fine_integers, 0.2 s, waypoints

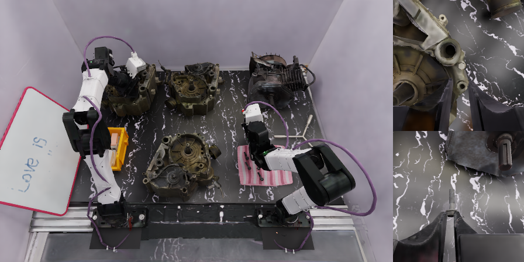R 366 -227 85, 95 -9 -31, 3 -93 36, 10. L 482 282 155, 40 -51 -76, -79 -61 0, 20. Camera -183 18 949, 51 0 -86, 0 -100 0
36601,-22697,8531,23132,3367,16466,1045,48245,28242,15541,24159,-11888,8971,1967

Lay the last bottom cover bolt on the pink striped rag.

32448,-21841,7423,24225,4006,15713,0,48506,27761,15096,23818,-12062,9054,2001
